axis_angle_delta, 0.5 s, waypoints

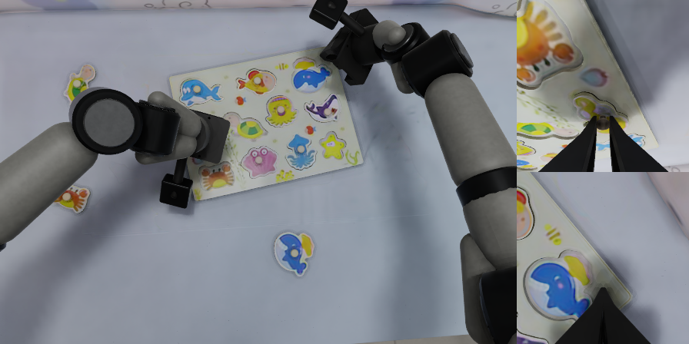R 580 -227 19, 26 44 -86, 87 -50 1, 0. L 445 1 24, 26 -6 -96, 30 95 2, 12. Camera 292 -55 620, 14 -6 -99, -5 -100 6

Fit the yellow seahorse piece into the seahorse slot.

right position: 0.0 0.0 0.0; rotation: 0.35 0.32 0.88 0.4
left position: -0.2 0.1 -0.3; rotation: 0.01 0.57 -0.82 0.6; gripper: 0.5
